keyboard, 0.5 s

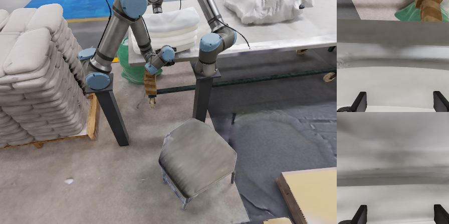R -79 790 1432, 14 52 -84, 99 -5 14, 88. L -48 788 1219, -10 49 87, -99 4 -14, 88. Camera 843, -2 78 63, 100 3 0

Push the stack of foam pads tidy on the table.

R> d1 f4 w4 L> d1 f4 w4 x1
